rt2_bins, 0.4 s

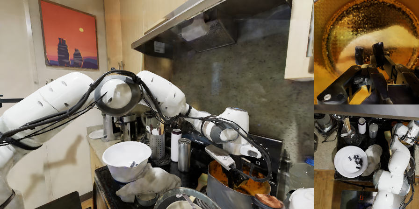R 709 -288 74, 2 -2 -100, 47 89 -1, 15. Camera 134 -459 502, 64 76 -13, 76 -65 -1

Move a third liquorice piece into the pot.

0 128 128 118 128 128 128 207
